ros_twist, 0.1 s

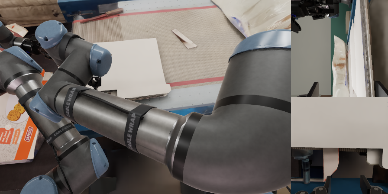R 388 255 141, 0 0 -100, 22 -97 0, 49. L 623 479 99, -18 -98 0, 0 0 -100, 88. Camera 73 -6 760, 42 4 -90, 4 -100 -2

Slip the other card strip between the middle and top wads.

right_twist: {linear: {x: -0.001, y: 0.004, z: -0.005}, angular: {x: 0.00, y: 0.00, z: 0.00}}
right_gripper: {position: 0.050}
left_twist: {linear: {x: 0.000, y: 0.000, z: 0.000}, angular: {x: 0.00, y: 0.00, z: 0.00}}
left_gripper: {position: 0.088}
